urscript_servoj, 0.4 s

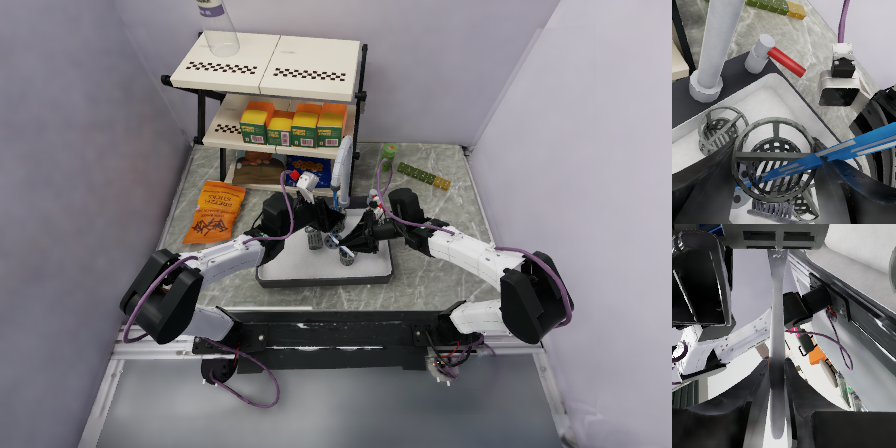R joints 30 79 43 -1 -48 80, 207 -13 185, 9 92 -39, -34 -35 -88, 13. L joints -36 83 40 31 17 -25, 313 11 179, 60 -78 -19, -64 -61 47, 56. Camera -131 33 864, 51 -3 -86, -3 -100 2
servoj([0.5194, 1.3754, 0.7470, -0.0165, -0.8407, 1.3959]) # right
rq_move(217) # right
servoj([-0.6297, 1.4421, 0.6924, 0.5333, 0.2895, -0.4298]) # left
rq_move(90) # left

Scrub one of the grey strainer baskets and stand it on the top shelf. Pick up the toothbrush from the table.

servoj([0.5143, 1.3754, 0.7470, -0.0187, -0.8420, 1.3896]) # right
rq_move(255) # right
rq_move(122) # left
